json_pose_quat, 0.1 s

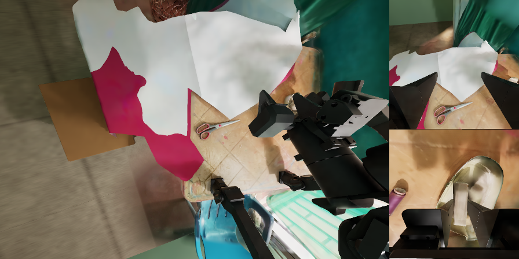R 364 -216 32, 9 -9 -99, 70 -70 13, 22. L 354 195 299, 79 -2 -61, -1 -100 2, 86. Camera 298 445 515, -7 -25 -97, 2 -97 25
{"right": {"position": [0.364, -0.216, 0.032], "rotation": [0.062, 0.921, 0.383, 0.025], "gripper": 0.022}, "left": {"position": [0.354, 0.195, 0.299], "rotation": [0.010, 0.897, 0.002, 0.441], "gripper": 0.086}}

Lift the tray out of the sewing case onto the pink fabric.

{"right": {"gripper": 0.036}}
